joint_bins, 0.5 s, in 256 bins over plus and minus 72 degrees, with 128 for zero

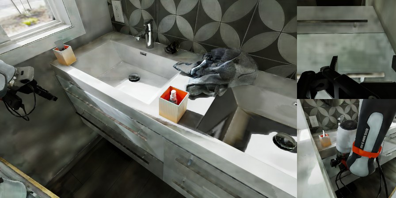R joints 94 31 -45 -153 22 188 42, 406 251 -100, 44 -7 -89, 17 99 0, 84. Camera 111 -489 444, 62 35 -71, 44 -89 -5

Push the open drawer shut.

done
